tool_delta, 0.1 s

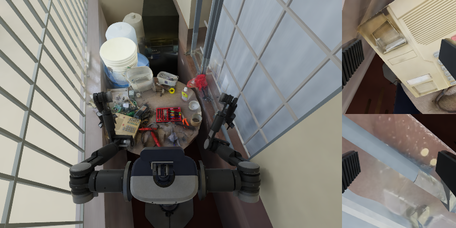R 392 1253 615, 3 100 2, -74 1 67, 74. L -460 1215 596, -2 100 -7, 74 6 67, 74. Camera 1369, -1 87 50, 100 1 0

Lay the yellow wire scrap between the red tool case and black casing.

R500500500500500500500 L502531499500504514500
